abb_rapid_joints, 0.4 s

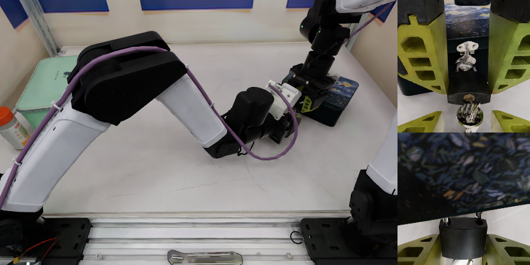R joints 2 109 78 -66 -9 54, 316 -266 63, -13 15 -98, -79 -61 1, 31. L joints -64 140 77 49 -10 -3, 299 -242 49, 57 -78 -24, -80 -60 3, 32. Camera -150 -21 477, 67 2 -74, 1 -100 -3
T_ROB_R: MoveAbsJ [2.3,108.8,78.1,-65.9,-8.7,54.3], vmax, fine, tool0;
T_ROB_R: g_MoveTo 31.0;
T_ROB_L: MoveAbsJ [-64.0,140.0,77.3,49.4,-9.9,-3.5], vmax, fine, tool0;
T_ROB_L: g_MoveTo 32.2;

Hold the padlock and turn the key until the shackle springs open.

T_ROB_R: MoveAbsJ [2.4,108.6,77.5,-64.8,-7.8,54.6], vmax, fine, tool0;
T_ROB_R: g_MoveTo 0.0;
T_ROB_L: MoveAbsJ [-64.1,140.0,77.4,50.1,-10.0,-3.3], vmax, fine, tool0;
T_ROB_L: g_MoveTo 32.5;
